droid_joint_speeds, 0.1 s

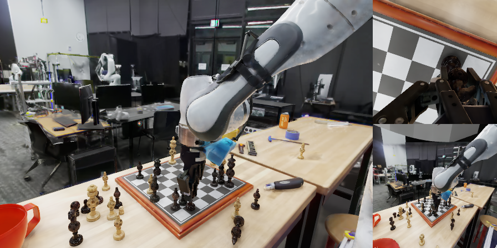R joints 7 -12 6 -150 3 139 -8, 412 98 69, 0 0 -100, -34 94 0, 27. Camera 38 477 419, 71 -66 -25, -67 -74 4

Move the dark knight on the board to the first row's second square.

[0.00, -0.01, 0.00, 0.00, 0.00, -0.01, 0.00, 1.00]
